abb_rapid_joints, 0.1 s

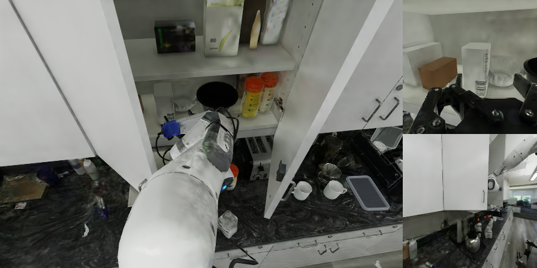R joints -20 10 20 -115 129 140 37, 749 81 646, 86 50 -7, 50 -87 -2, 87. Camera 153 -60 1166, 70 6 -72, 9 -100 0
MoveAbsJ [-19.8,9.7,20.5,-115.5,129.3,140.4,36.5], vmax, fine, tool0;
g_MoveTo 87.2;

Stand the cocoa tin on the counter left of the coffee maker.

MoveAbsJ [-10.0,14.3,12.8,-109.5,127.5,141.5,37.9], vmax, fine, tool0;
g_MoveTo 87.4;
